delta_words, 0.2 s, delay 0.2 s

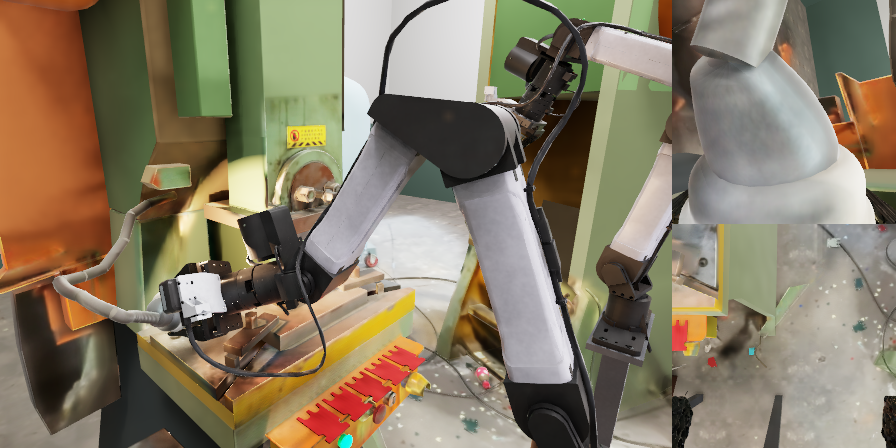R 364 74 867, -36 88 31, 67 1 74, 94. L -241 275 525, -94 33 10, -26 -87 42, 63. Camera 384, 0 26 96, 100 0 0

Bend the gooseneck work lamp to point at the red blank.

R right 0 L right 6 up 4 away 1 ccw 2 tipright 5 close 17
